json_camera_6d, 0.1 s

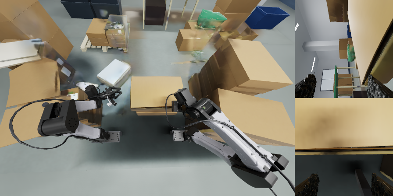R 203 51 577, 0 0 100, 100 0 0, 60. L -215 -55 657, 92 -32 23, -9 39 92, 59. Camera 752, 1 -34 -94
{"right": {"position": [0.203, 0.051, 0.577], "rotation": [0.003, -1.000, 0.004, 1.000, 0.003, 0.002], "gripper": 0.060}, "left": {"position": [-0.215, -0.055, 0.657], "rotation": [0.384, 0.864, -0.326, -0.091, 0.386, 0.918], "gripper": 0.059}}

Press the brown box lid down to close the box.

{"done": true}
